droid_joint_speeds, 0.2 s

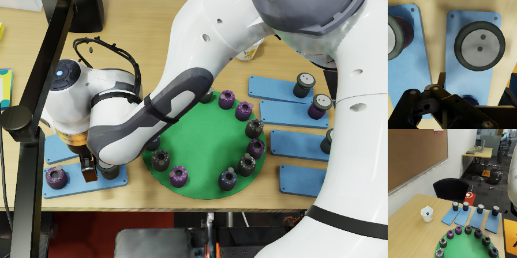R joints -10 64 48 -117 -82 138 -9, 383 375 89, 2 1 -100, -98 -20 -2, 81. Camera -12 202 877, 53 -10 -84, -5 -100 9

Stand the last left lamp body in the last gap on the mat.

[0.27, 0.13, 0.03, 0.26, 0.09, -0.03, 0.03, 0.07]
